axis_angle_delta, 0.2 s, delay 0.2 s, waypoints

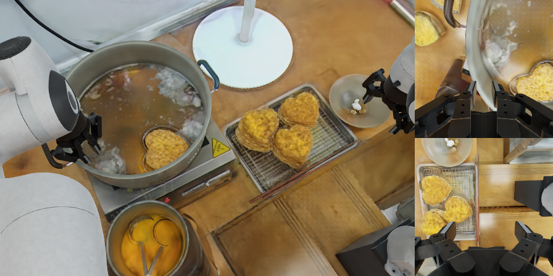R 322 -372 426, -4 -1 -100, -100 1 4, 85. L 599 255 386, -22 -1 -98, 38 -92 -7, 24. Camera 196 171 1182, 34 -20 -92, -51 -86 0

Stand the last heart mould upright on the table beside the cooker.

left position: -0.8 -3.6 0.1; rotation: -0.30 0.09 -0.95 5.1; gripper: 2.3
